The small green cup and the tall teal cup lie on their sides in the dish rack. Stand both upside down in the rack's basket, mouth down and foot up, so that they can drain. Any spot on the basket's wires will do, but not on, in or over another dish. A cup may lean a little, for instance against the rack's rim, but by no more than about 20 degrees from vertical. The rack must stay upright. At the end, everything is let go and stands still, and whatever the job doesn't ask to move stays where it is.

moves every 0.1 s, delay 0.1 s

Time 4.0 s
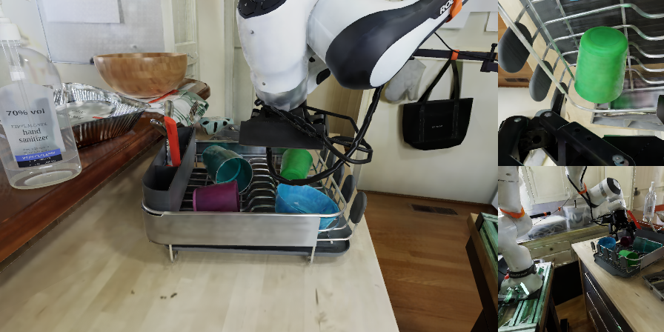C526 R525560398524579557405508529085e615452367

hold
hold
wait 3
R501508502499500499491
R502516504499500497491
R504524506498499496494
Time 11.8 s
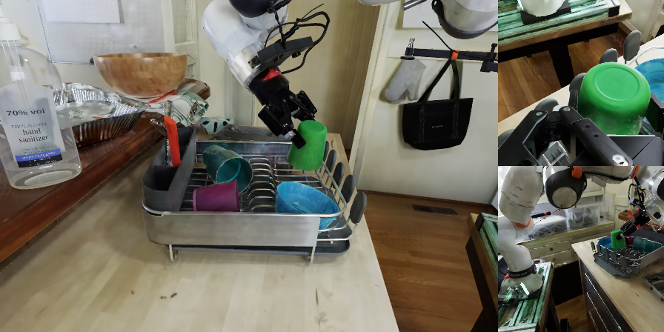C526 R534553389562564454435509424062e601481396

R494495502491499499490
R497492503494500500490
R498491503495500500490
R500492503496500500490
R500495502497501499490
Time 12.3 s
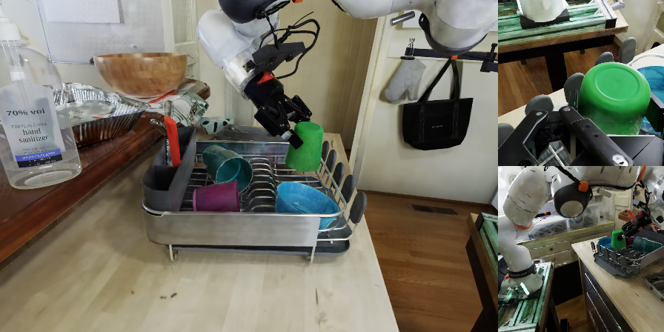C526 R532553388564558450437502422062e596488397

hold
hold
hold
hold
hold
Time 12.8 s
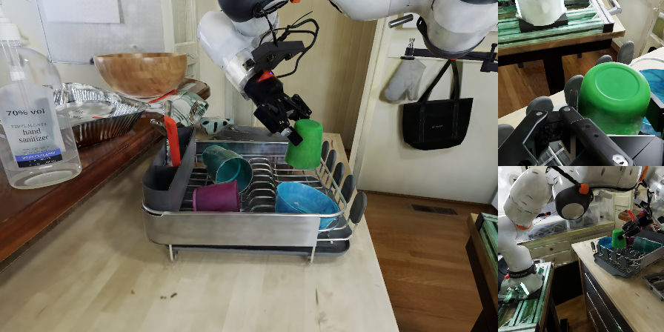C526 R532552389564556448437500423062e596490397

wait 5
R501511500
R501522500
R501534500
R499541499
R499541498
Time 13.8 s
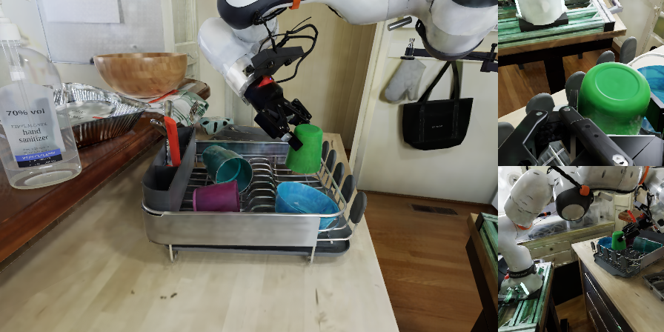C526 R533556389565555447436501423062e595491397

R499531499
R499526500501498502490
R498523501502498503490
R498523501502498503490
R499523501502498503490
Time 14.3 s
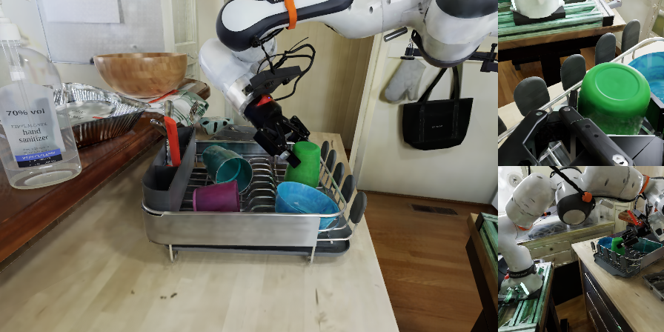C526 R533565388565553446436500423062e594495398

R499522502502498503490
R499519502502498502490
R499518502502498502490
R499519502503498502490
R499520502503498503490
